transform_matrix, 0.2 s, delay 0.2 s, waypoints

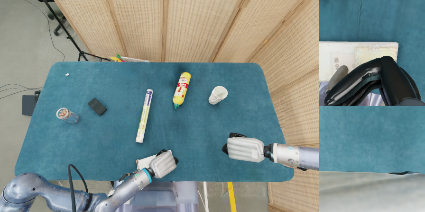R 339 -324 181, 13 -33 -93, -13 93 -35, 48, tips -24 95 114, -40 134 131, -35 80 77, -48 80 63, -63 76 56. L 263 -39 55, 0 0 -100, 34 -94 0, 82, tips 17 82 124, 32 151 133, 34 76 83, 44 79 65, 61 78 58. Camera 265 -16 754, 37 1 -93, 4 -100 0
right matrix: -0.983 -0.127 0.134 0.339 -0.166 0.928 -0.333 -0.324 -0.082 -0.349 -0.934 0.181; gripper: 0.048; thumb: -0.024 0.095 0.114; index: -0.040 0.134 0.131; middle: -0.035 0.080 0.077; ring: -0.048 0.080 0.063; little: -0.063 0.076 0.056
left matrix: 0.942 0.335 -0.002 0.263 0.335 -0.942 -0.004 -0.039 -0.004 0.003 -1.000 0.055; gripper: 0.082; thumb: 0.017 0.082 0.124; index: 0.032 0.151 0.133; middle: 0.034 0.076 0.083; ring: 0.044 0.079 0.065; little: 0.061 0.078 0.058

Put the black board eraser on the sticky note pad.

right matrix: -0.983 -0.128 0.134 0.338 -0.167 0.929 -0.331 -0.323 -0.082 -0.348 -0.934 0.181; gripper: 0.052; thumb: -0.023 0.096 0.112; index: -0.040 0.132 0.131
left matrix: 0.902 0.431 0.026 0.305 0.431 -0.902 0.015 0.015 0.029 -0.002 -1.000 0.068; gripper: 0.088
